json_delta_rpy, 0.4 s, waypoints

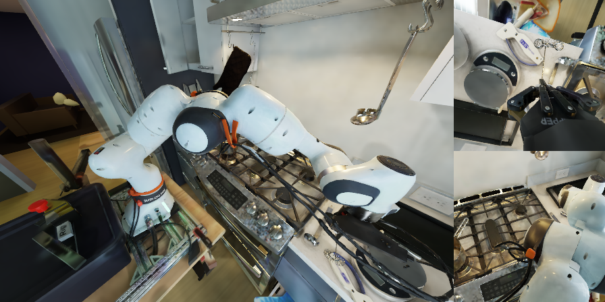R 388 -647 69, 2 -2 -100, -12 99 -3, 1. Camera -59 -538 639, 57 58 -58, 69 -72 -3

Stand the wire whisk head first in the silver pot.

{"arm": {"position": {"x": -6.2, "y": 24.5, "z": 83.9}, "rotation": {"roll": 1.7, "pitch": 1.0, "yaw": -0.2}, "grip": 0.00}}
